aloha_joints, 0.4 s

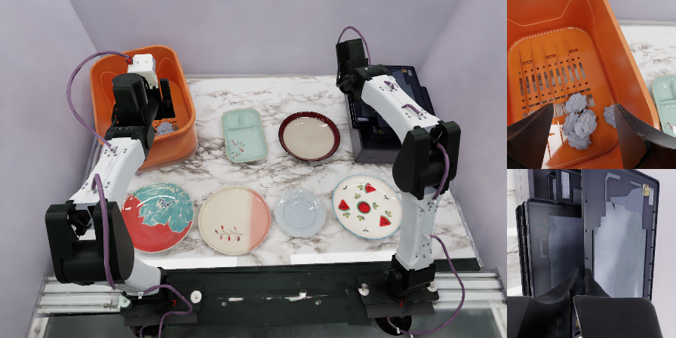R joints 12 125 112 -37 41 -15, 535 -305 169, 61 -54 -58, -5 -76 65, 6. L joints 0 89 66 3 0 -1, 477 312 225, 94 2 -35, 2 -100 1, 65. Camera -102 76 851, 49 -2 -87, -4 -100 0
[-0.004, 1.545, 1.147, 0.053, -0.002, -0.018, 0.74, 0.208, 2.175, 1.952, -0.643, 0.717, -0.265, 0.07]

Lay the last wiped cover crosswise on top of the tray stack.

[-0.004, 1.545, 1.147, 0.053, -0.002, -0.018, 0.74, 0.208, 2.177, 1.824, -0.507, 0.716, -0.248, 0.00]
